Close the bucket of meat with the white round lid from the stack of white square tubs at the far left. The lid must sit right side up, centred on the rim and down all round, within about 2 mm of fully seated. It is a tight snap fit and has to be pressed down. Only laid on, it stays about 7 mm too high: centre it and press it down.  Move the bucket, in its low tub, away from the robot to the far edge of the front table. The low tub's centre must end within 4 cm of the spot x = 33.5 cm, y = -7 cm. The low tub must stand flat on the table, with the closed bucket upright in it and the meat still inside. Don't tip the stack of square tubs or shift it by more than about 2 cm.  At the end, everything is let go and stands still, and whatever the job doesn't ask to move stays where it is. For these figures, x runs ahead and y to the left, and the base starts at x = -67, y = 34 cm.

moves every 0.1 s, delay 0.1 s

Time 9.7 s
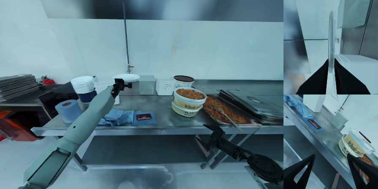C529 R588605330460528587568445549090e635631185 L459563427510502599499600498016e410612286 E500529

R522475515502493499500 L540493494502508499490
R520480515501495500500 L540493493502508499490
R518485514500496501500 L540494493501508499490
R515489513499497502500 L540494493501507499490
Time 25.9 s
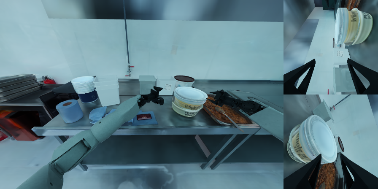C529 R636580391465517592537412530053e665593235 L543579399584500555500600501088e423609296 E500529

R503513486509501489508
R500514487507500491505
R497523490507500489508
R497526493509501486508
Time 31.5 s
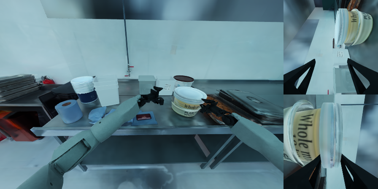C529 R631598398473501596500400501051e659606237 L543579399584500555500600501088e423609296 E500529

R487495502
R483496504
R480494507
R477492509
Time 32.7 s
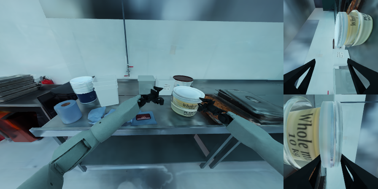C529 R629598401475501597500400501051e656607241 L543579399584500555500600501088e423609296 E500529

R500500500
R503502493
R500500495
R499500497e504496497
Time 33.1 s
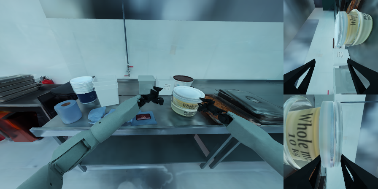C529 R629598401476500597500400500051e656608241 L543579399583500555500600501088e423609296 E500529

R496500498
R496499499
R496500499
R496500499
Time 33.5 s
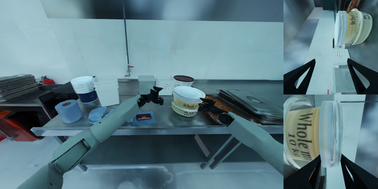C529 R630598401476500597501400500051e657607240 L543579399583500555500600501089e423609296 E500529

R492498498
R487497499
R483496500
R479496502
R477495503499497500490
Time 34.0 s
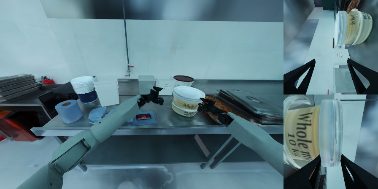C529 R630598401479500598500400500051e657607240 L543579399583500555500600501089e423609296 E500529

R474493504499497500490
R476494505499496500490
R478494508500496500490
R480494510500495500490
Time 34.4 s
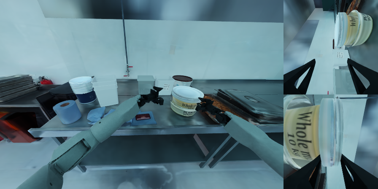C529 R628597402480501598500400501051e656608242 L543579399583500555500600501089e423609296 E500529

R481494509500495500490
R475492514500494500490e488508519
R478493516500495500490
R484495510500497500490e490507513
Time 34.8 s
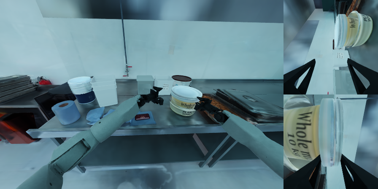C529 R626597405478501598500400501051e654609245 L543579399583500555500600501089e423609296 E500529

R481492512500496500490e488509516
R482495509500497500490e490508513
R475492514500495500490e485511519
R477494516499496500490 B501500506
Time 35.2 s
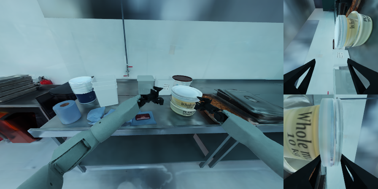C529 R627598406478500598501400500051e654609246 L544579399584500555500600501089e423609296 E500529

R481494514499497500490e488506517 B501500507
R480492518500497500490e485508521
R481494514
R483494511500496500490e490504515
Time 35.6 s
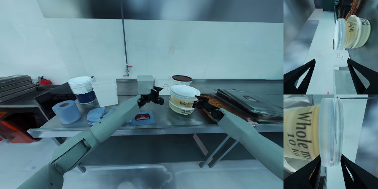C529 R625597411478501598500400501051e651611251 L543579399583500555500600501089e423609296 E500529

R481493513500496500490
R481494513500497500490
R474492517500495500490e486505521
R477492517500496500490
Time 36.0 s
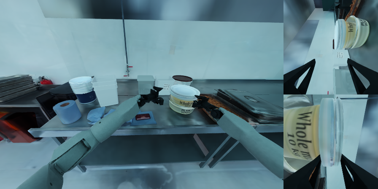C529 R626597413478501597500400501051e650611252 L544579399584500555500600501089e423609296 E500529

R484494512 B501500505
R476492517500496500490e485506521 B501500505
R477492519500496500490e483506523 B501500505
R476494523499496500490e481506526
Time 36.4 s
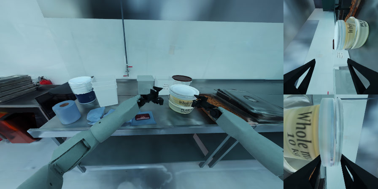C529 R625597415477500597500400500051e649611254 L543579399583500555500600501089e423609296 E500529

R480493516
R474492514500496500490e486504518
R477492514500497500490 B501500505
R472492520499496500490e483505524 B501500505
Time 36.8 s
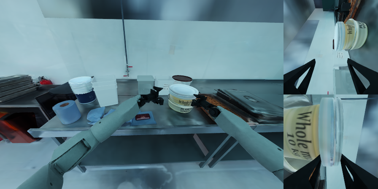C529 R625598417477500597501400500051e647612257 L543579399583500555500600501089e423609296 E500529

R473492522499496500490e481505526
R472492522499497500490e480505526
R472492524499497500490e479505528
R500500500500500500490 B500500500
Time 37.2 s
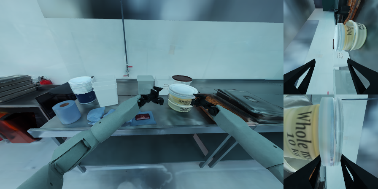C529 R626598420475500597500400500051e645612259 L543579399583500555500600501089e423609296 E500529

R500500500 B500500500
R496500496
R495501496
R496500497e501501498
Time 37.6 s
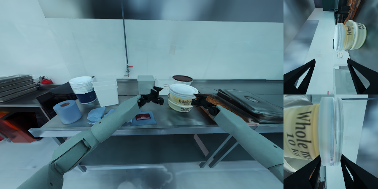C529 R627598420477500597501400500051e646611259 L543579399583500555500600501089e423609296 E500529

R494500498
R494499499
R493499499
R489498497
R484497496
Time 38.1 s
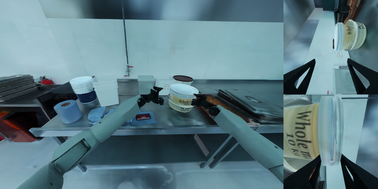C529 R627598420478500597501400500051e646612259 L543579399583500555500600501089e423609296 E500529

R480496497
R475495499500496500490
R472495499500496500490
R470494499500495500490
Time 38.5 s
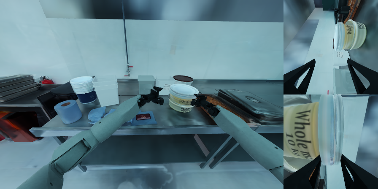C529 R627598419481500598501400500051e646612258 L543579399583500555500600501089e423609296 E500529

R470494501500495500490
R472494503500494500490
R474494504500494500490
R474494507500494500490
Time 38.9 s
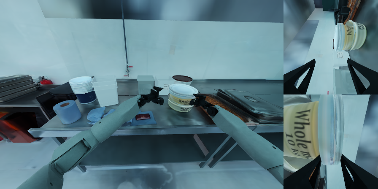C529 R626598420482500598501400500051e645612259 L544579399584500555500600501089e423609296 E500529

R475494509500494500490
R476494510500494500490
R471494512500494500490e488502516
R474493513500495500490
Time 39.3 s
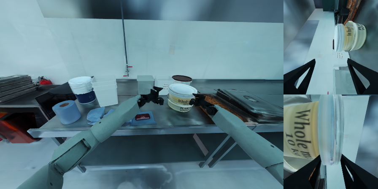C529 R625598421480500598501400500051e645612260 L543579399583500555500600501089e423609296 E500529

R465492517500493500490e483503522
R467491518500494500490e483503522
R476494511500496500490 L502499499
R466492517500494500490e483503521
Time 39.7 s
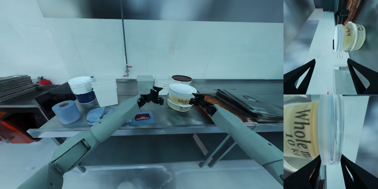C529 R625598423479500598501400500051e644612262 L543579399583500555500600501089e423609296 E500529

R471492517500495500490 B500500505
R477494513500497500490 B500500506
R470493511500495500490e487502516 B501500506
R473493510500496500490
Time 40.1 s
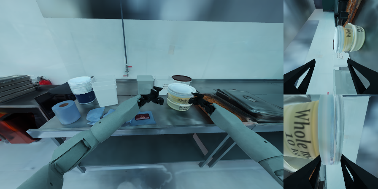C529 R625598426478500598500400500051e642612265 L543579399583500555500600501089e423609296 E500529

R467492511500495500490e486503516
R472493513500495500490
R475494508500495500490
R467492512500493500490e485503517
